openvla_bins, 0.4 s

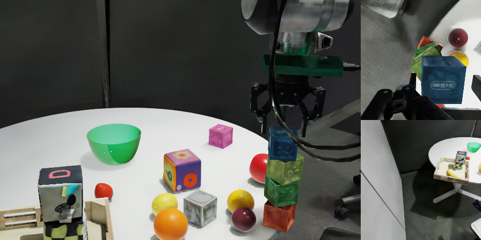R 210 27 923, -2 94 34, -99 -6 11, 75. Camera 568, 0 -93 -36

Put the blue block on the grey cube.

128 128 128 128 128 127 219
